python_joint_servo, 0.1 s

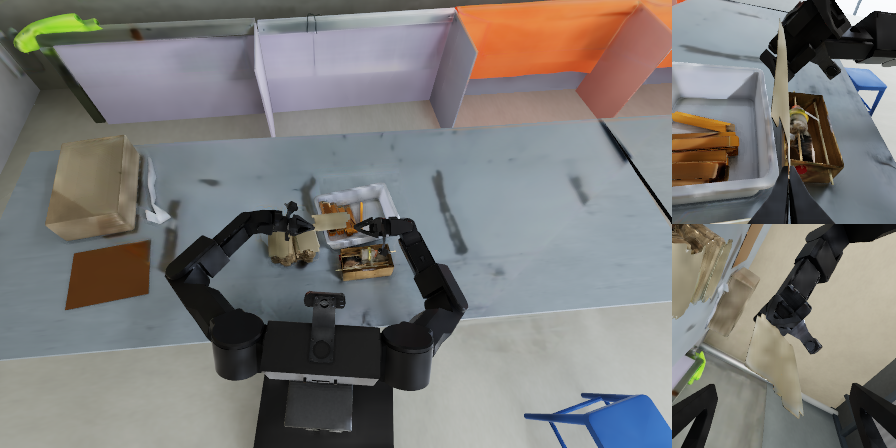R joints -41 29 43 -68 53 -34 -72, 470 -84 226, -13 99 2, -55 -8 83, 88. L joints 54 -41 -64 79 76 -48 -24, 466 82 217, 10 -95 -30, -97 -16 19, 0. Camera -170 -38 1333, 51 3 -86, 6 -100 1
right.servo_j([-0.714, 0.501, 0.743, -1.192, 0.933, -0.602, -1.259])
right.gripper.move(0.088)
left.servo_j([0.946, -0.722, -1.109, 1.379, 1.330, -0.844, -0.420])
left.gripper.move(0.000)

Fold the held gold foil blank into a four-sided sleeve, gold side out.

right.servo_j([-0.741, 0.483, 0.745, -1.155, 0.947, -0.629, -1.283])
right.gripper.move(0.089)
left.servo_j([0.970, -0.707, -1.125, 1.346, 1.327, -0.879, -0.443])
